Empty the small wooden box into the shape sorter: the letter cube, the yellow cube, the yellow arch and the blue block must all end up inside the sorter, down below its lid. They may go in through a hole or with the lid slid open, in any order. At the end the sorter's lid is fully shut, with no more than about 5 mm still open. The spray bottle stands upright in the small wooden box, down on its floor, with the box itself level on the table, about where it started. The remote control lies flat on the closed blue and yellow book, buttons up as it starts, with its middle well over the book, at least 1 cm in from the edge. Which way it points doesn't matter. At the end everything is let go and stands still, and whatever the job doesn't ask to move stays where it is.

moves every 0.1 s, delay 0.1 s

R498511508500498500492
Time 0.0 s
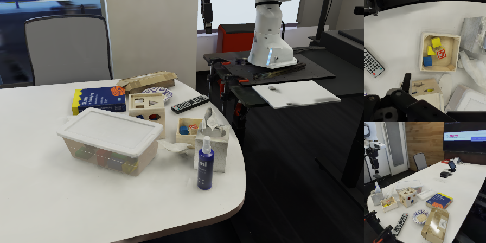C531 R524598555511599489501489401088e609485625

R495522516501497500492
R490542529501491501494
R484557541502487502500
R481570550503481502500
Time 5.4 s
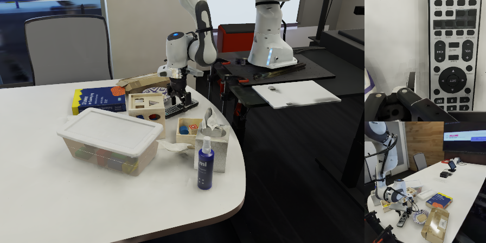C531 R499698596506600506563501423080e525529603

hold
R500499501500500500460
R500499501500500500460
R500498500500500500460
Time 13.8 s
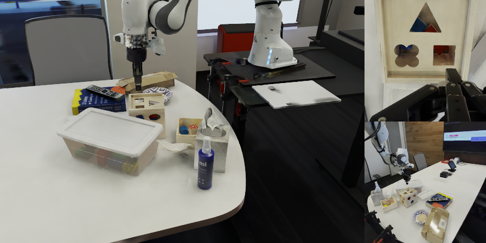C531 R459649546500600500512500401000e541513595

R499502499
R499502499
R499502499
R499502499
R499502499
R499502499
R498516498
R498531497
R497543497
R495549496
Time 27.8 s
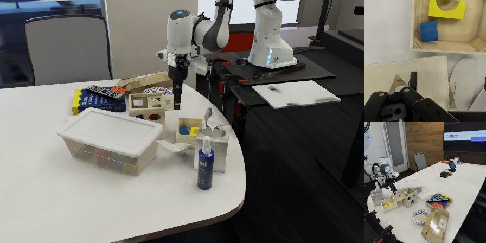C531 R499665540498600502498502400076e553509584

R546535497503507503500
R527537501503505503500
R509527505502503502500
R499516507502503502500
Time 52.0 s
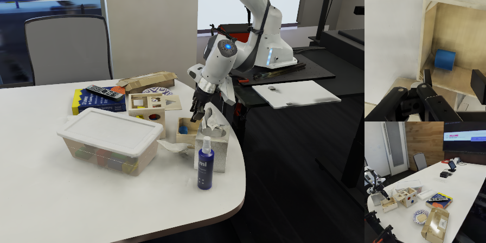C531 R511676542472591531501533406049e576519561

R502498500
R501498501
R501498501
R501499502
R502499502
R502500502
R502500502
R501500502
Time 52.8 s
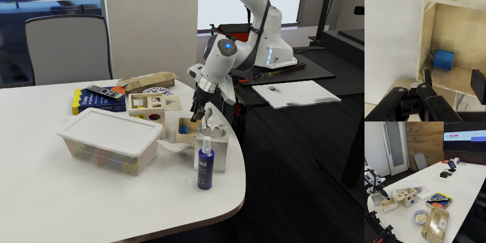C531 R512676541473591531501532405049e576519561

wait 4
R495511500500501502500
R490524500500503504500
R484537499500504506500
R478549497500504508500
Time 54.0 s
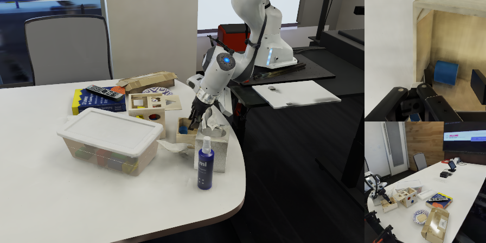C531 R509687544470590533497533406049e575529555

R485517505499501503500
R485517501498501503500
R487517500498501503500
R489518501498501503500
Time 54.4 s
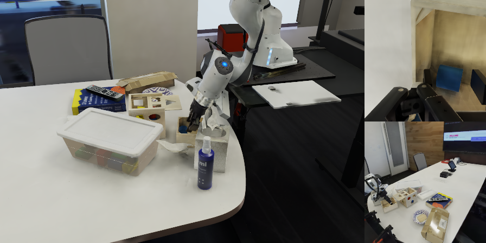C531 R508691547470589533496534406049e574533553

R490516500499501503500
R491513499
R491510497
R491508496498501502500
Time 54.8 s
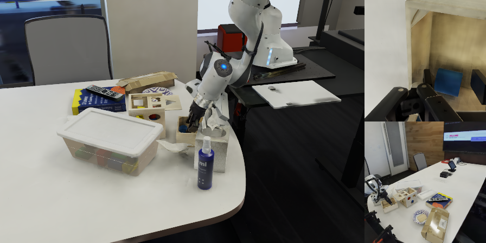C531 R507693548470589533496534406049e574535553

R491508496498501502500
R491508496498501502500
R492507497
R494506498
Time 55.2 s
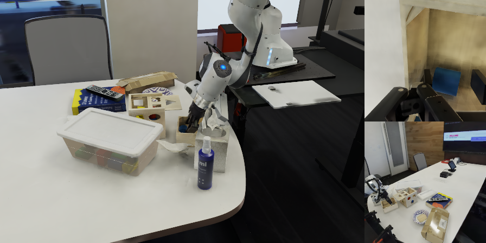C531 R506694547469589532495533406049e573536552

R497503499
hold
hold
R501497500
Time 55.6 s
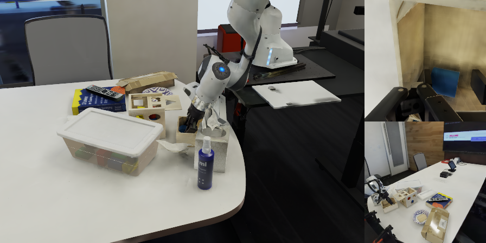C531 R505696547469589532495532405049e573539551

R501497500
R502498500
R502498500
R502498500
R502498501
R501498501
R501498502
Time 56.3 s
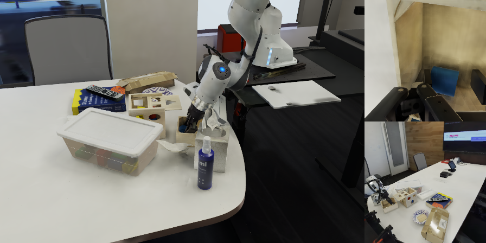C531 R505696546468589532495532405049e574539551

R501499502
R501499502
R502499502
R502499501
R501499501
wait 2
R501498500500500500460
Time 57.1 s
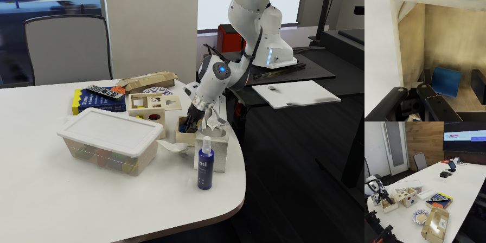C531 R505696547468589532495532405049e574539551

R501498500500500500460
R500498500500500500460
R500499500500500500465
R500499500501500500467
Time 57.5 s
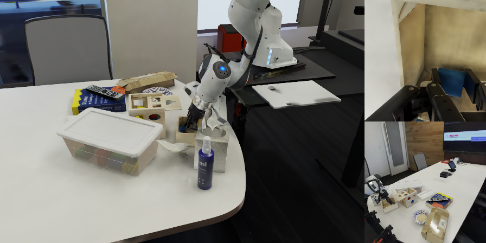C531 R505695547468589532495532405033e574538552

R500499500501500500467
R507488500501500500467
R515476499
R526456497
R534439494
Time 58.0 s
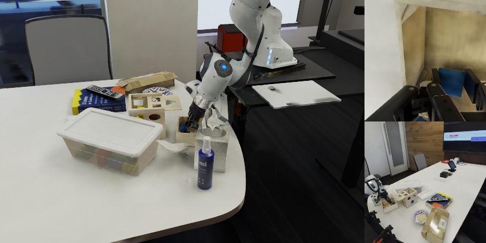C531 R507692546468589532495532405033e576535553

R532423494498499498490
R527413495495498496490
R506414501492497494490
R486418506490495492490
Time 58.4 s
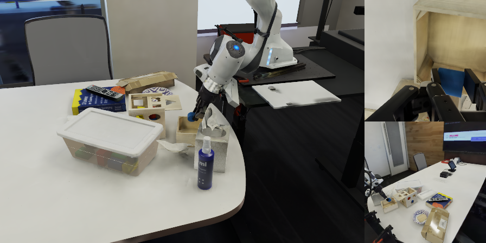C531 R514673542468590529495529404033e583518561

R457431510488492491490
R436442512487491490490
R417459513485490490490
R409473509484490490490
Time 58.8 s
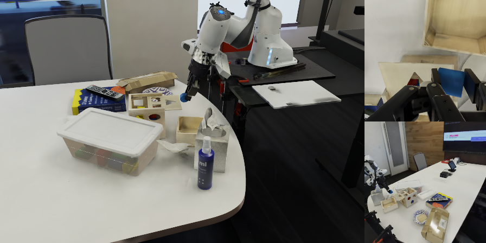C531 R503653544475595517501518402033e575503578

R403489505485491492490
R400501501487491494490
R409515497491493497490
R418527494495495498490
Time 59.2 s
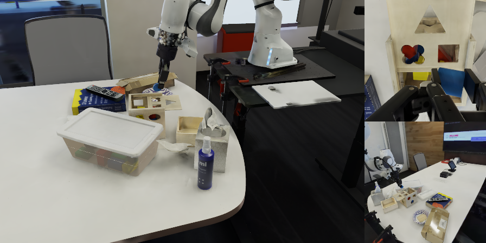C531 R477647550482598502509503400033e558502591

R443540491498496499490
R462548487499497499490
R478552487
R484552488
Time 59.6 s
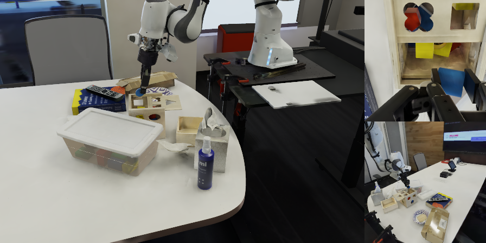C531 R462655551483599500511501401033e546511591

R487549491
R489546493
R489533494
R488520493
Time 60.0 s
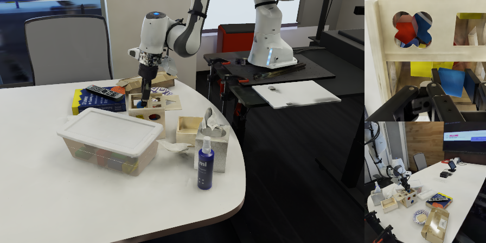C531 R463668550484599500512502401033e541519587

R487510493
R486505493
R487504493
R489505494
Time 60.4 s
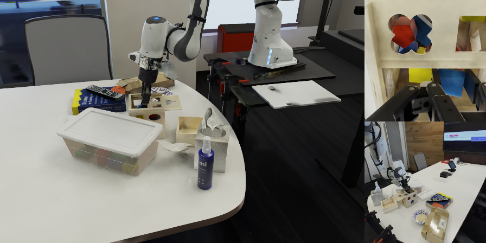C531 R462670550484599500512502401033e539521586

R490505496
R493505497
R496504498
R499502499
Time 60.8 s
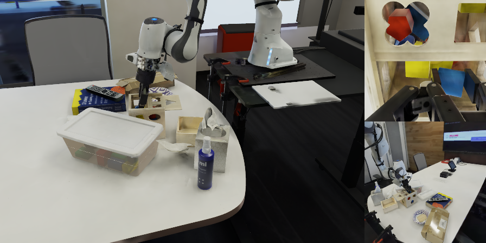C531 R460671549483599498512500401033e538523586

hold
R501498499
R501498500
R501498501
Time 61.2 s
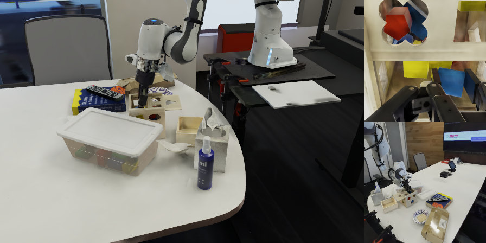C531 R459672548483599498512500401033e537524586

R502498501
R502498501
R502498501
R502498501
R502498501
R502498501501500500514
R502498501501500500511
R506485503501500500511
R510473506501500499505
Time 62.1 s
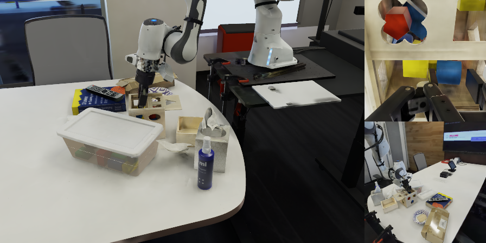C531 R459672548483598498513500401041e538523586

R515463508
R519457510
R537464514502500496500
R554473517503500493500
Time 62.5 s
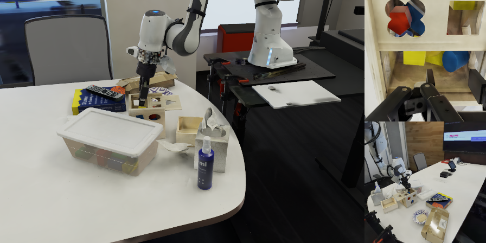C531 R461663548483598497512499401044e541517589

R575485521503500489500
R589492523503500487500
R595500523503500487500
R596504524502500488500
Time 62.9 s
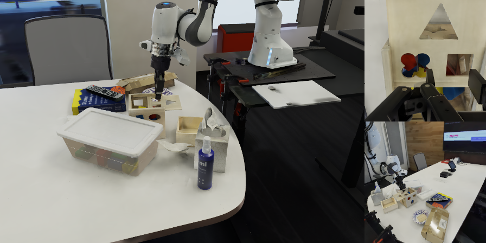C531 R480659553492600499513500401044e548508592

R580509521502501492500
R563513516501501495500
R536522510
R517531504
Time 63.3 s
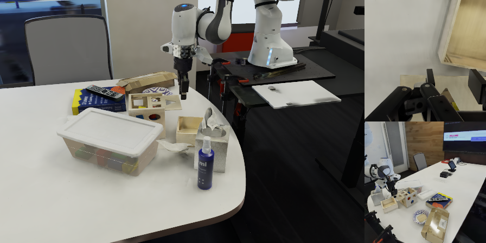C531 R503663559501600501514501401044e553503594

R494529499
R478526495
R463519492
R453513491
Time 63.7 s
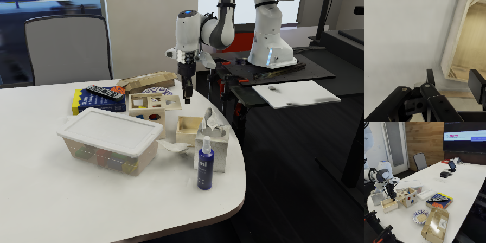C531 R505669560501600501514501401044e550506592

R450510492
R452508493
R459508494
R466509494
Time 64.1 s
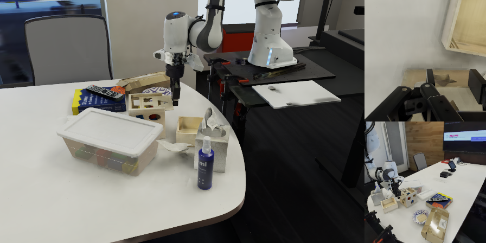C531 R492669558500600500512500401044e546510592

R478509495
R486509497
R492508498
R495507498
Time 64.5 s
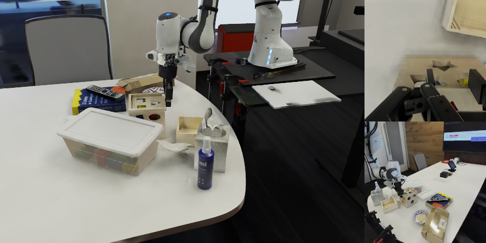C531 R487670557500600500512500401044e543512592

R495506499
R495506499
R496505499
R497504499
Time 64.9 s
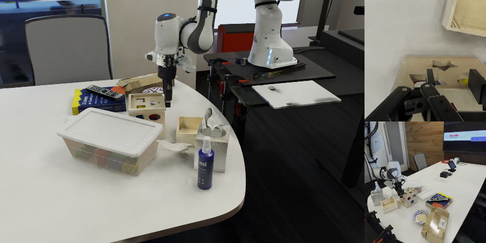C531 R486671557501600500512500401044e543513592

R498503500
hold
hold
hold
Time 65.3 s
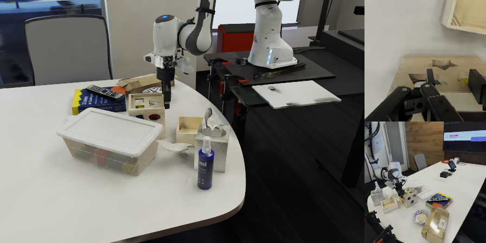C531 R485672556501600500512500401044e542514592

hold
hold
hold
hold
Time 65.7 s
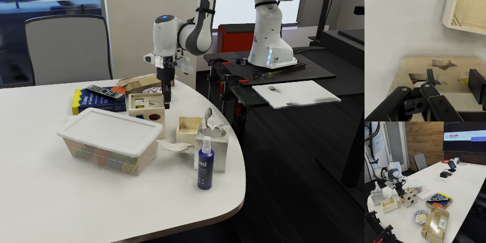C531 R485672556501600501513500401044e542514592

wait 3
R505487501
R510476501
R512461500500501501528
R514449498500501500528
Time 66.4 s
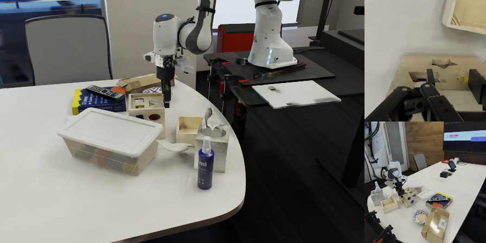C531 R485670556501600500513500401045e543512592

R520448482500501500525
R526451466500501500515
R533459444500501500506
R538465429
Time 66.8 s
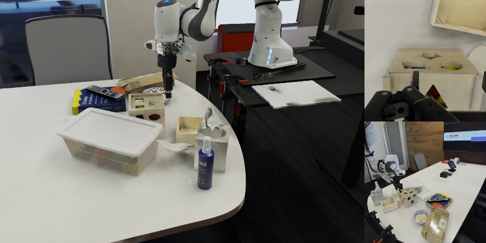C531 R488656550501600500513500401072e550505595

R539472420
R536476416
R533481415
R530484414
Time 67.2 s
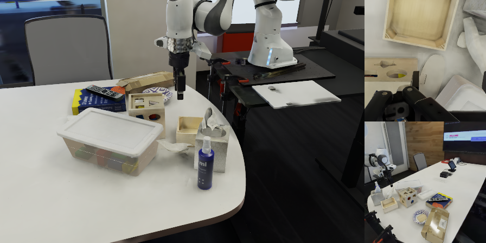C531 R500647527501600499513499401072e558502590

R528489413
R527494411
R527499409
R527503407
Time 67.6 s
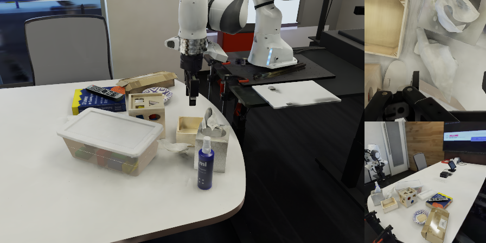C531 R509640502501600499513499401072e562505582

R526509409
R525513412
R518523429
R512531445
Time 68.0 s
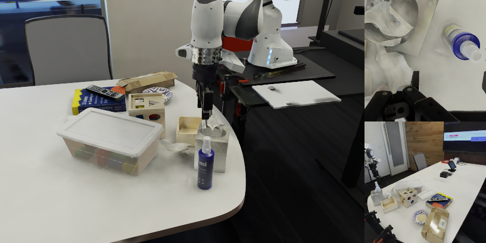C531 R518639478501600499513499401072e563513571

R505545465
R501555479
R500556488
R500552490
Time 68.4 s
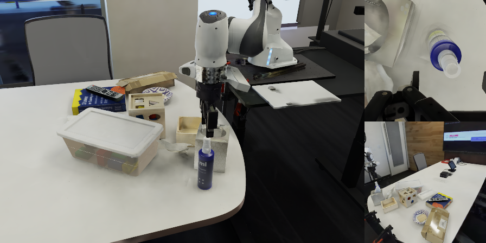C531 R520650470502600501513501401072e562524564

R499540493
R498531495
R497519495499500503500
R498510494499500503500
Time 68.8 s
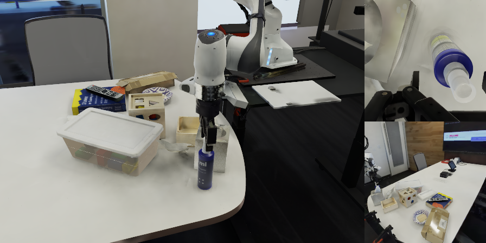C531 R520661471503600502513501401072e560530561

R499506493
R500504492
R500505492
R500505493
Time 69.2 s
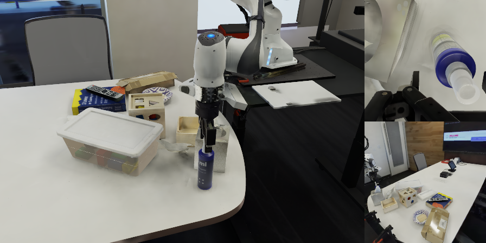C531 R520662471502600502513501401072e560531560

R501505494
R501505495
R501503497
R500501498
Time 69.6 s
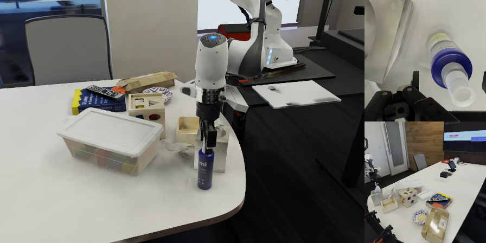C531 R520663469500600501513501401072e561532559

hold
hold
hold
hold
